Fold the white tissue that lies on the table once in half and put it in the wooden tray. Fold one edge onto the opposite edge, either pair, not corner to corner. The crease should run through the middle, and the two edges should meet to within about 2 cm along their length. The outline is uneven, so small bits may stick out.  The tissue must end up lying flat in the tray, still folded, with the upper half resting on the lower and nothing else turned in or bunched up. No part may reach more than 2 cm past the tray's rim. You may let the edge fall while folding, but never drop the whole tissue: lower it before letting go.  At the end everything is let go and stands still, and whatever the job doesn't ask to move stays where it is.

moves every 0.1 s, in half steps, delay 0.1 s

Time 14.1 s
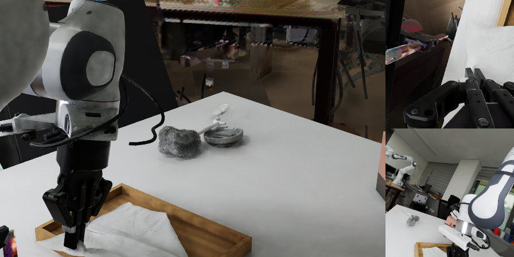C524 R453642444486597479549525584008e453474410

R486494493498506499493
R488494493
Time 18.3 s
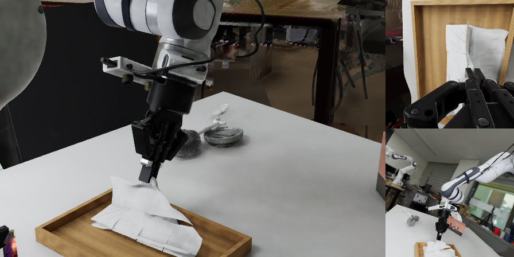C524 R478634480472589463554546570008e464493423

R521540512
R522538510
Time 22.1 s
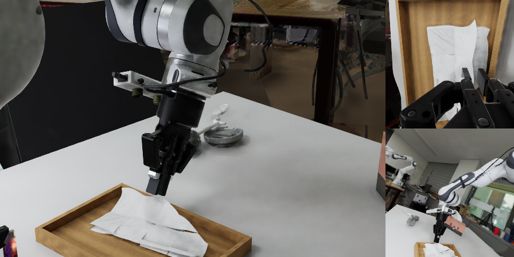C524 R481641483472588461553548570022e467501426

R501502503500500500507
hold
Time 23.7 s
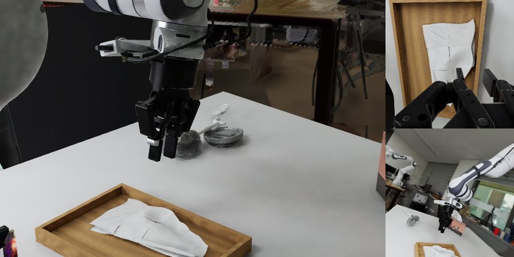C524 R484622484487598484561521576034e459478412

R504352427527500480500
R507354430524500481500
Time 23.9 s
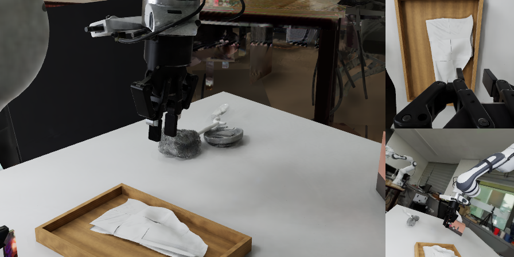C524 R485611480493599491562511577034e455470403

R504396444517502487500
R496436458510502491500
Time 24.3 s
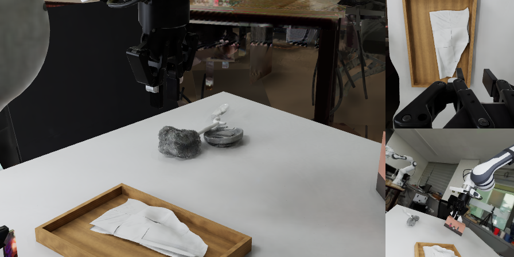C524 R486596474499600499563501578034e451460387

R496504492
R500502496
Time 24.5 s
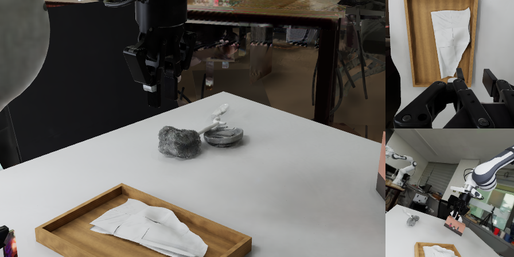C524 R485596473499600500563501578034e450459385

hold
hold
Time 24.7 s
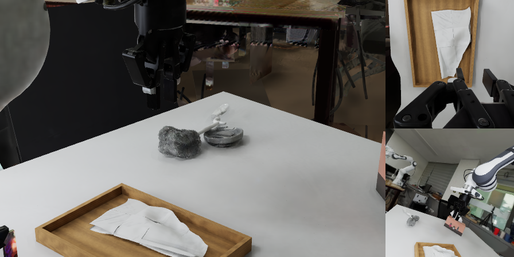C524 R485596473500600500563500577034e450459385

hold
hold
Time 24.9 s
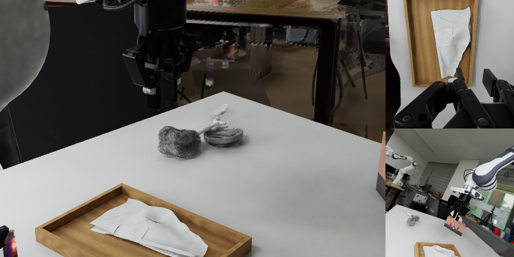C524 R485596473500600500563500577034e450459385

hold
hold
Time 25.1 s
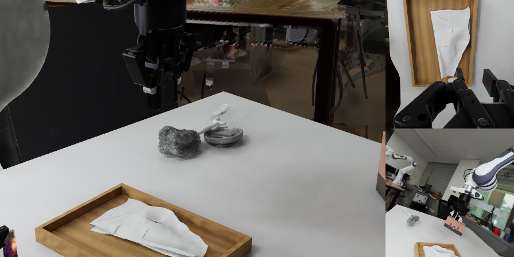C524 R486596473500600500563500577034e450459385

hold
hold
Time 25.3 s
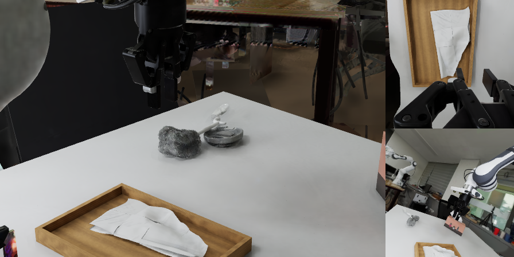C524 R486596473500600500563500577034e450459385

hold
hold
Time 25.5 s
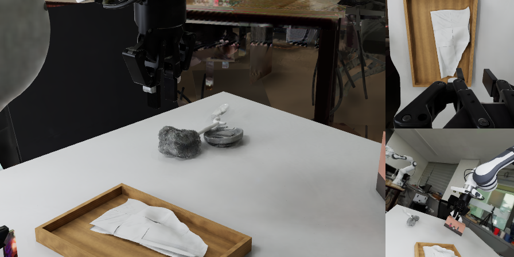C524 R485596473500600500563500577034e450459385

hold
hold
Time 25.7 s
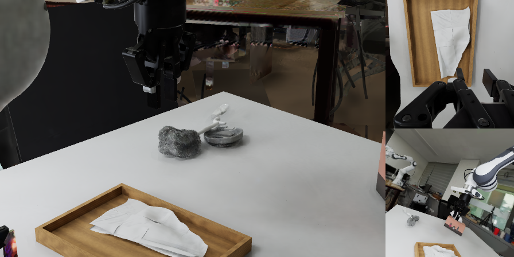C524 R485596473500600500563500577034e450459385

hold
hold
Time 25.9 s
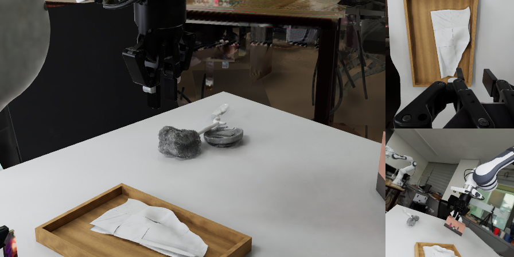C524 R485596473500600500563500577034e450459385

hold
hold
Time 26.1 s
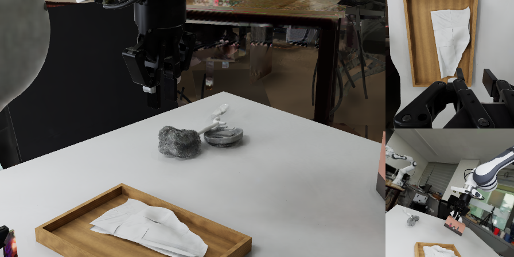C524 R485596473500600500563500577034e450459385

hold
hold
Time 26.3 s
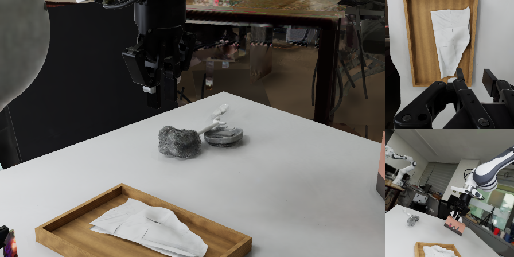C524 R485596473500600500563500577034e450459385

hold
hold
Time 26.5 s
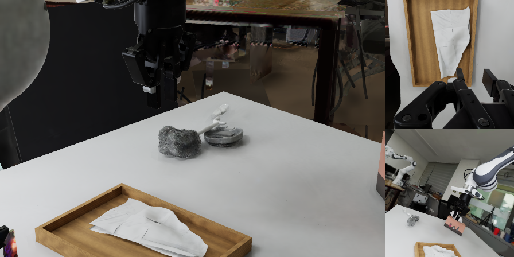C524 R485596473500600500563500577034e450459385

done
